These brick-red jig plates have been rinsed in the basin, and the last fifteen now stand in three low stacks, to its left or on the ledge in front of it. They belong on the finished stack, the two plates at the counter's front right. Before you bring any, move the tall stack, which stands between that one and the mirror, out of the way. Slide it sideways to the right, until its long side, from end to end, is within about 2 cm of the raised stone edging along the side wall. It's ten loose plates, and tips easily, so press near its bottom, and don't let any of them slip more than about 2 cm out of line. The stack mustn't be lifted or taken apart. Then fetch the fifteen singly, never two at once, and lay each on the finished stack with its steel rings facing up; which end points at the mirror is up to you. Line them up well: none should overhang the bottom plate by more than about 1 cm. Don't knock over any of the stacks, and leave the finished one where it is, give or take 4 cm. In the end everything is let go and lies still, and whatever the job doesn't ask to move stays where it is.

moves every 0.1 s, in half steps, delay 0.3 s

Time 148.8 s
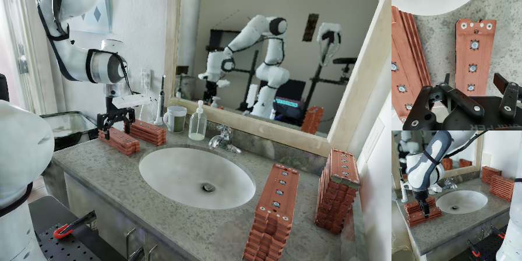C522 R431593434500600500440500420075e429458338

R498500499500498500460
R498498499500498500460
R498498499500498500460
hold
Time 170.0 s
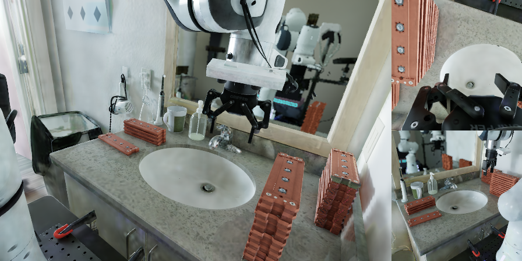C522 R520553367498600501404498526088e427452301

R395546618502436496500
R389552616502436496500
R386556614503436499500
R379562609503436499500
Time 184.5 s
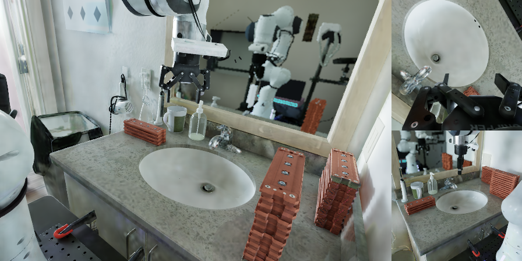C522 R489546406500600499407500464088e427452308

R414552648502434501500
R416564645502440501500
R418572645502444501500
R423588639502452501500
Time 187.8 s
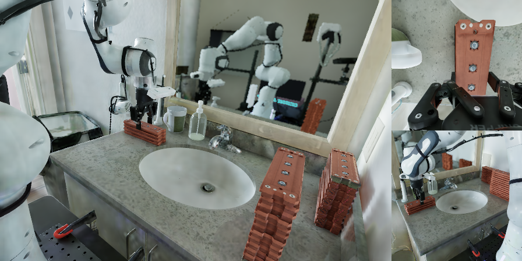C522 R451589457500600500451500413061e437467353

R501500498500500500460
hold
hold
hold
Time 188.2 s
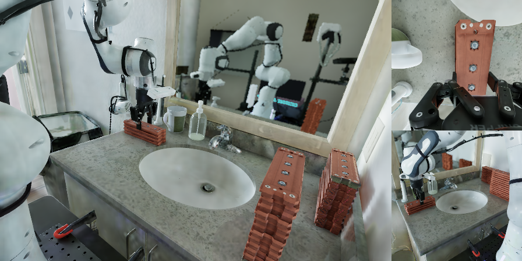C522 R451589457500600500451500413061e437466352

hold
R503486493
R507474490
R524452469
R539428449
R563410414500506500490
R578398383499512502490
R587398359499522502490
R588404346500532504490
R583412342499544506490
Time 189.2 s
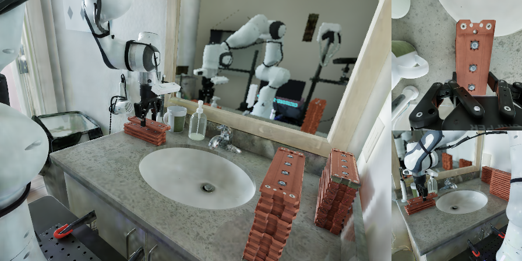C522 R460581451502600500447501415061e437463345

R579420340501554507490
R578426344502562505490
R576432348502568505490
R576436350504570506490
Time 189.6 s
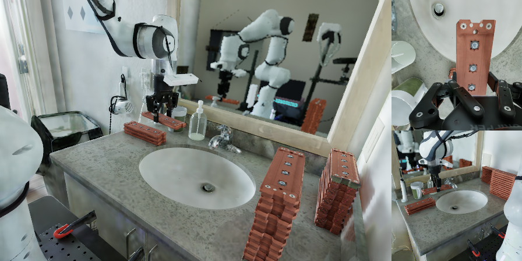C522 R478569431503600499431501428061e435456330

R577438352504570506490
R576440354504570506490
R577442357504570506490
R579446357502570505490
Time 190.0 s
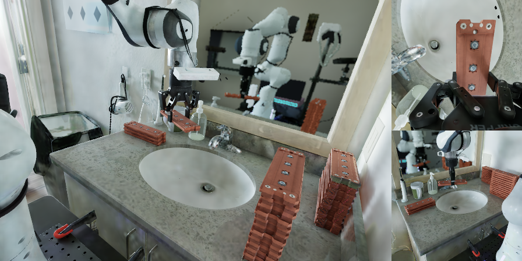C522 R494560410503600499410502456061e432453316

R581450358503570503490
R584454360501570503490
R586456361501570503490
R588460361501566503490
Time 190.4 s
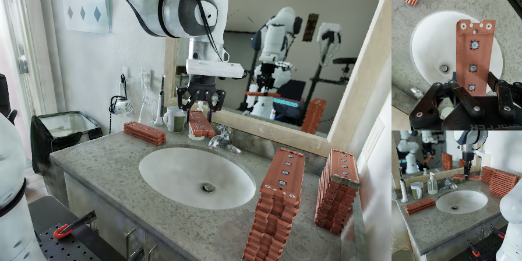C522 R510553389501600500400501492061e429452307

R590460362501564503490
R595462365499554502490
R599464366499544502490
R595474375498530504490
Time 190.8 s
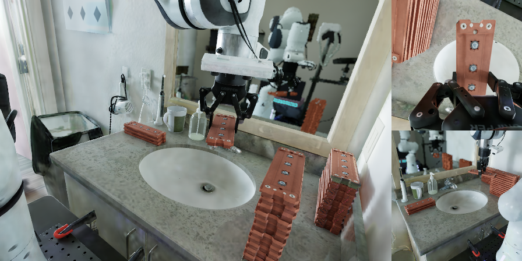C522 R525549367501600500404501528061e428452303

R593486385498522504490
R582502407498510506490
R570514423498500506490
R551522452498496506490
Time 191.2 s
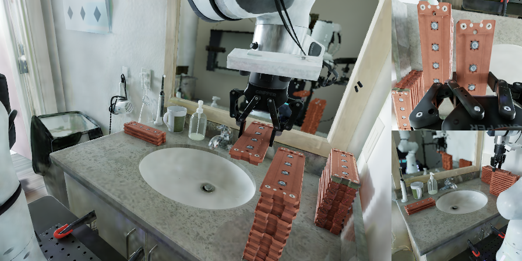C522 R540546346502600501412502548061e430452302

R538526473498494504490
R525516493501494503490
R519506502502494501490
R514496504504494500490
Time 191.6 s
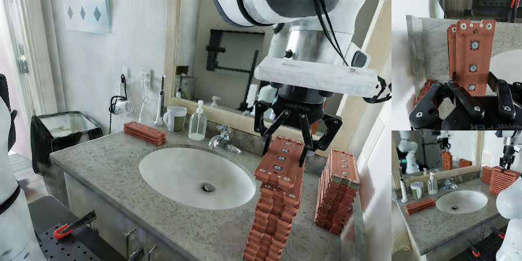C522 R547549335501600499414501551061e434452304

R512494503504494500490
R512494503504494500490
R512494503504494500490
R509494504
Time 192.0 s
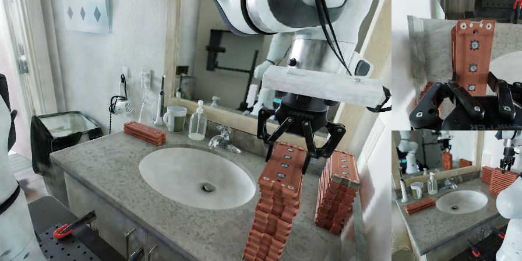C522 R548551335500600498414501550061e436453305

R507496505
R503498503
R501498503
hold
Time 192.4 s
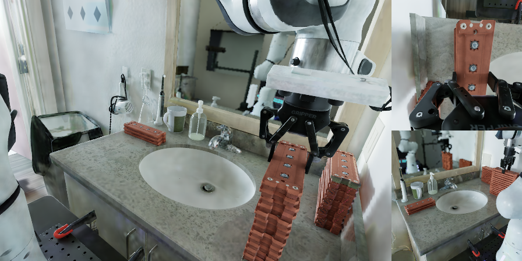C522 R549550335501600499412501548061e437453305

hold
hold
hold
R496500500499500502514
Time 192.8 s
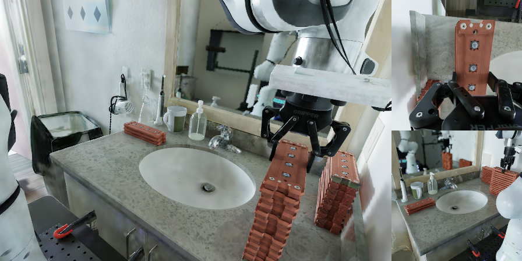C522 R550550336501600500412501548061e437453305

R496500500499500502513
R496500500499500502513
R496500500499500502507
R494502499
R494504499
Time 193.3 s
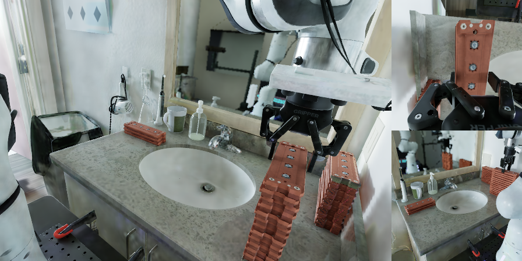C522 R550550336501600500412501548074e437453305

R496504500
hold
hold
hold
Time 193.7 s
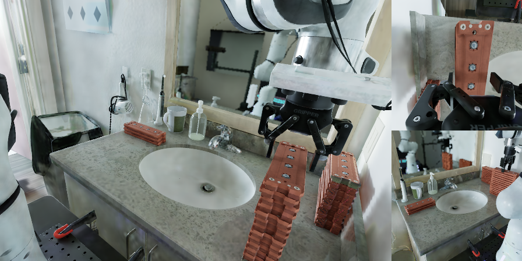C522 R550550336500600500412500548074e437453305

hold
R496490505500500500514
R494476508500500500514
R477456529500500500511
R461438551
R435430581501498498500
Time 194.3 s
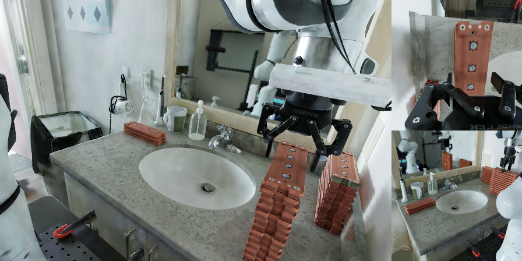C522 R549550336500600500412500548086e436453305

R413426602501494498500
R396434616500486496500
R390444620500480496500
R383460620500470496500
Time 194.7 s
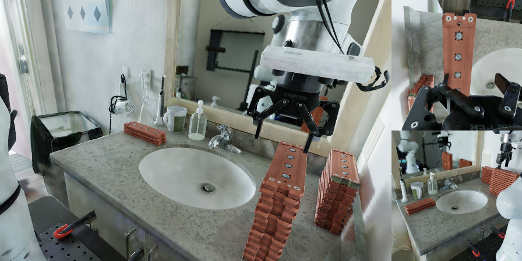C522 R543542346498600500410499544088e433452304

R382472617499464497500
R380482616499456497500
R381488619501452498500
R383494620501446498500
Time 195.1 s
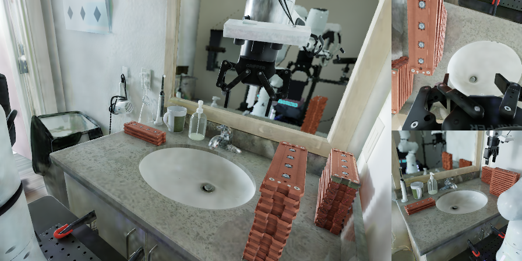C522 R527534367499600500404499529088e427452302

R387500617501444498500
R389506616501442498500
R390512618502442501500
R395520623502442501500
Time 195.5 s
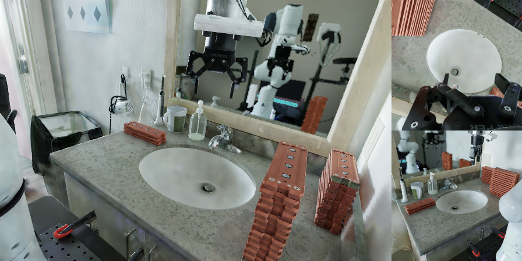C522 R509532388500600499400500502088e425452303

R403526628503440499500
R409532635503440497500
R412538639503442497500
R414550639503442499500
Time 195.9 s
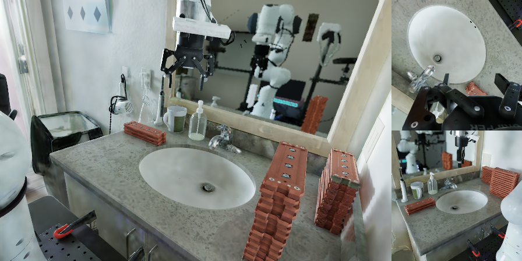C522 R490535406499600499404499471088e426452307

R416558640503442499500
R419572637503442499500
R423580634503442499500
R428596628503446499500
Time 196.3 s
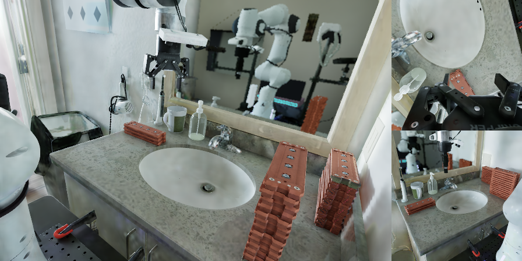C522 R474541424500600499418499443088e429453316

R433608621503450499500
R445624607503460497500
R456636597504466495500
R473638578503474493500
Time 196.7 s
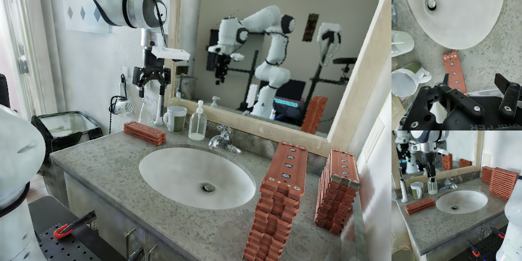C522 R459555442498600499437498422088e432456330

R481636564503482493500
R493618547505488493500
R499600537504492495500
R505570528505496493500
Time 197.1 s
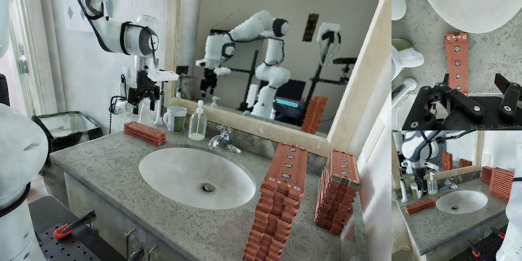C522 R451577452498600498448497415088e436462344

R508548523505496493500
R508522521505496493500
R507506518505498493500
R507496518505498493500
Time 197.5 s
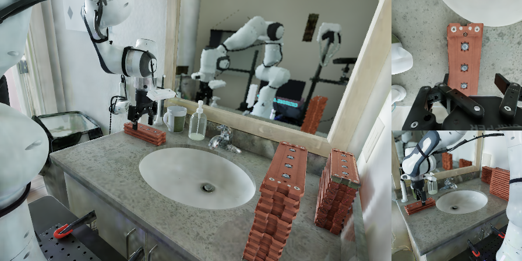C522 R450592454497600498450496414088e438467352

R508494517506498492500
R507494514506498492500
R507496514505498493500
R504496511504500495500
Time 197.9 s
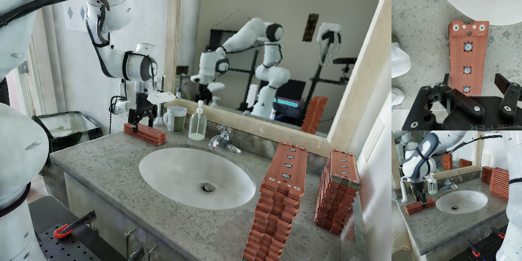C522 R450593455497600498450496413088e439468354

R502498505
hold
hold
hold
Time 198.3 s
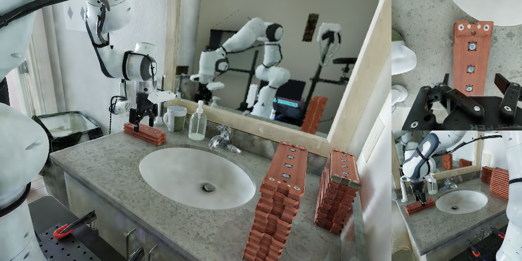C522 R451593457499600500451499413088e438468354

hold
hold
R501500498500500500460
R501500498500500500460
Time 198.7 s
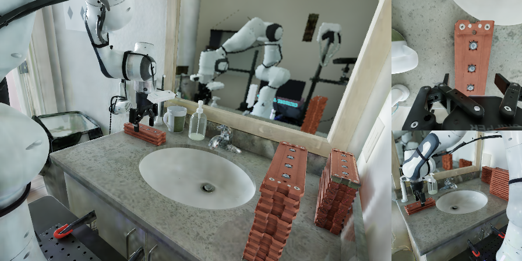C522 R451593457500600500451500413088e438468354

R501500498500500500460
R501500498500500500460
R501500498500500500460
R500500496498500499460
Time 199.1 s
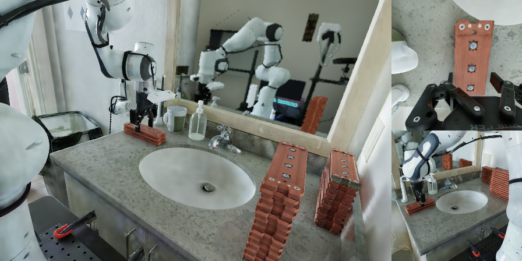C522 R451593457500600500451500413065e438468354

R500500496498500499460
R500500496498500499460
R500500496
R500500496
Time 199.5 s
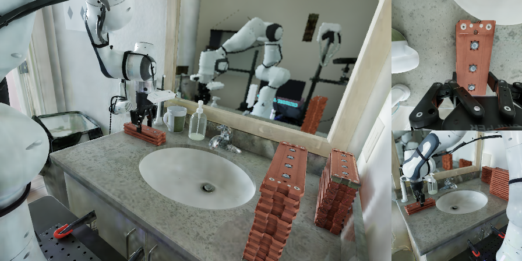C522 R451593457500600500451500413061e438468354

R500500496
R500500496
R501486492
R505472489
R519446471
R534420456
R560396426502508501490
R578382401504512502490
R589384375503522503490
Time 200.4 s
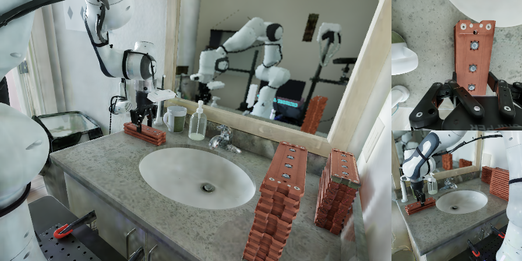C522 R453590455501600499450499414061e438466351

R590388362505532504490
R588400357507544505490
R583408357507554505490
R581416358507562505490
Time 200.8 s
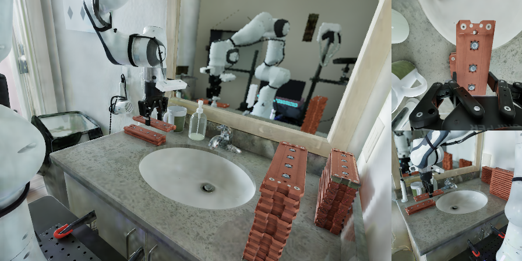C522 R468576441503600497440500420061e437460338

R580420360507566505490
R581424363507568505490
R582426365507568505490
R583430368509570504490
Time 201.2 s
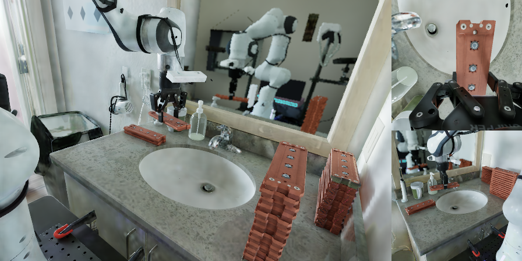C522 R484564420503600497419500441061e433454322

R585434369509570504490
R587438370508570501490
R588440370506568501490
R592444372506568501490
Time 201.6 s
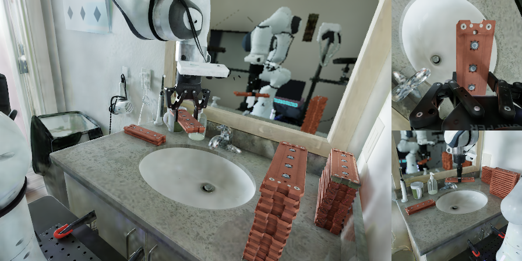C522 R500555398501600497403500474061e429452311

R597446372504568500490
R600450369503564499490
R604450370503562499490
R609452373503552499490
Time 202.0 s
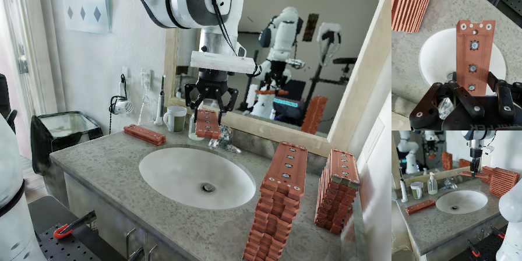C522 R515549378500600499401500511061e427452304

R613454374501544498490
R610464382501530498490
R608476390500520500490
R597494411500510500490
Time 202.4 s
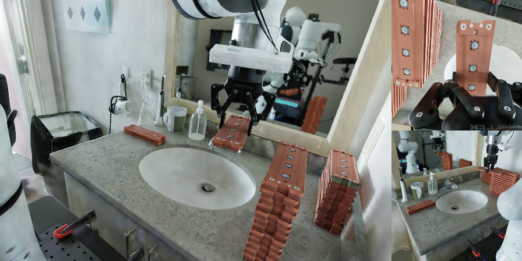C522 R530544356500600500408500540061e427452301

R587506424
R568516453
R552520475500494500490
R541512496501492498490
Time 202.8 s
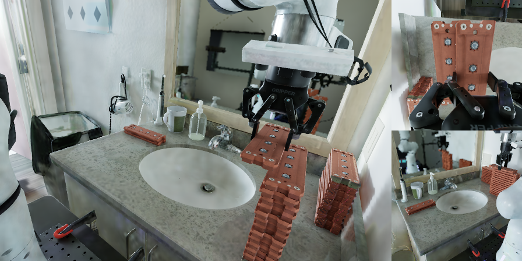C522 R543544339500600500414500550061e430452302

R533500505503492497490
R529494508504492495490
R527494507504492495490
R527494507504494495490
